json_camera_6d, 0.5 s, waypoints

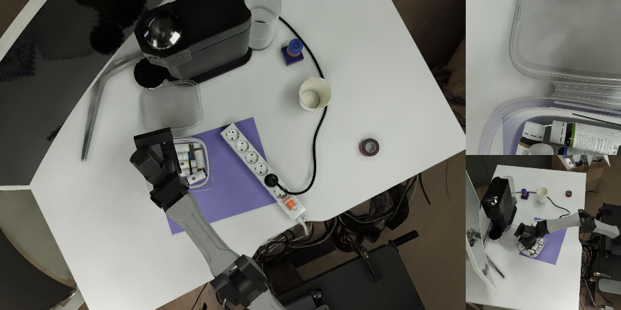R -192 21 1239, -21 -45 87, 96 -26 10, 34. Camera 1303, 0 -6 -100
{"arm": {"position": [-0.192, 0.021, 1.239], "rotation": [-0.177, -0.857, -0.483, 0.961, -0.257, 0.104], "gripper": 0.034}}

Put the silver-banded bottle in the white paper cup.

{"arm": {"position": [-0.201, 0.003, 1.258], "rotation": [-0.173, -0.847, -0.503, 0.953, -0.272, 0.131], "gripper": 0.035}}
